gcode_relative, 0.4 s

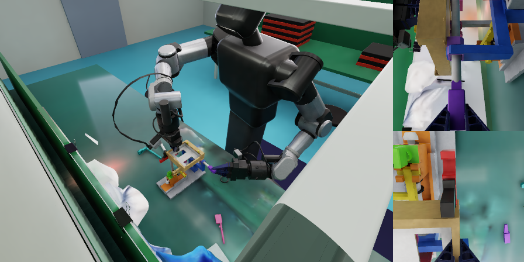R 382 -30 153, 0 0 -100, 20 -98 0, 6. L 272 144 125, 82 -57 0, 0 0 -100, 16. Camera 644 618 871, -39 -65 -65, -86 51 0

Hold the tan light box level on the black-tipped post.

T1 G91 G1 X0.0 Y0.0 Z0.0 A0.0 B0.0 C0.0 S0.0
T2 G91 G1 X2.1 Y-8.0 Z-0.1 A0.0 B0.0 C0.0 S0.0
